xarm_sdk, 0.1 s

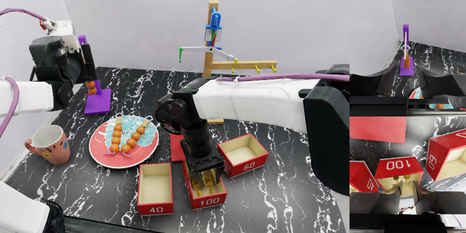R 215 -12 46, 11 -19 -98, 35 -91 21, 30. L 433 396 207, 94 31 -15, 31 -95 0, 61. Camera -106 12 552, 72 13 -68, 16 -99 -2
right.set_servo_cartesian([215.1, -12.4, 46.2, 167.7, -1.9, 21.4])
right.set_gripper_position(286)
left.set_servo_cartesian([432.7, 396.3, 207.4, 178.3, -81.1, 20.0])
left.set_gripper_position(577)

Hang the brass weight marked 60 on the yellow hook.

right.set_servo_cartesian([222.3, -12.3, 29.5, 168.2, -2.7, 21.3])
right.set_gripper_position(273)
left.set_servo_cartesian([432.9, 396.4, 207.3, 178.1, -81.1, 20.1])
left.set_gripper_position(585)
